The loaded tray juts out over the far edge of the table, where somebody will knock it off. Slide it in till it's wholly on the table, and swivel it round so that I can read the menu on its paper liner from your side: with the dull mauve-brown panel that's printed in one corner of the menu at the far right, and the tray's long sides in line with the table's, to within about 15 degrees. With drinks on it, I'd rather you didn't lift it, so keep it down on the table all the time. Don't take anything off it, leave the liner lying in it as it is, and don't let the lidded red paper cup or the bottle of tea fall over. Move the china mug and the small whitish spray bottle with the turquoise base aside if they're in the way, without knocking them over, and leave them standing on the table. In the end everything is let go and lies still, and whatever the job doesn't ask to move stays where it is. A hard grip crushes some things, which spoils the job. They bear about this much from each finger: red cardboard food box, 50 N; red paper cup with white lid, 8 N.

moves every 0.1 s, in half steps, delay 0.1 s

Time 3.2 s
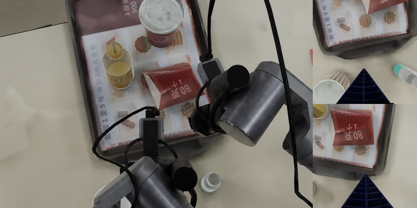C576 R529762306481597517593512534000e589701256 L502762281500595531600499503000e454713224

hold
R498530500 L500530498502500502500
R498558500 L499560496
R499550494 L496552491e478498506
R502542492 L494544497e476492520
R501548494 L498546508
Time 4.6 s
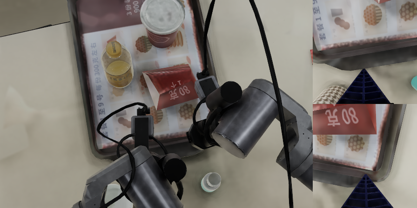C576 R528776299483598512594512533000e586704253 L495776284499597525600500504000e444708232

R464504463485500495500 L448498525490494498500e457474531
R464502465486500497500 L448496529494496499500
R460502466488500498500e474498519 L454498530495496495500
R459504470490500498500e474496521 L453498532495494493500
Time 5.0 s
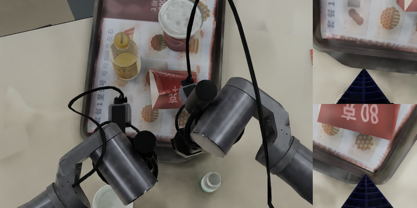C576 R521776293486599503594513531000e579705255 L485777288501598517600498507000e437705236

R457504471492500498500 L454498536495494493500
R454502473494502501500 L456498536497494495500
R452502475 L460498541499494494500
R451502478498502502500 L463498542500494492500e481482515
